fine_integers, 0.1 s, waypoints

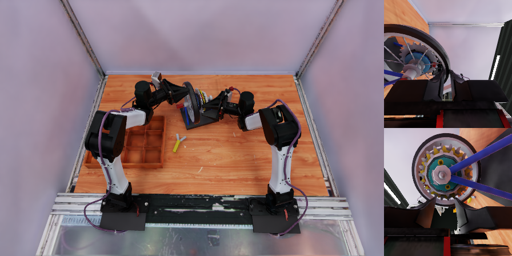R 397 -25 134, 27 96 -3, -8 -1 -100, 54. L 434 58 221, 55 -83 0, 0 0 100, 17. Camera -181 8 936, 51 3 -86, 2 -100 -2
39742,-2530,13403,-15838,2755,-1556,5393,43402,5780,22063,15248,4589,4557,1736

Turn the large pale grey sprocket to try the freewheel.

39542,-2797,13281,-15866,2749,-1451,6726,43366,5806,22161,15221,4571,4509,0
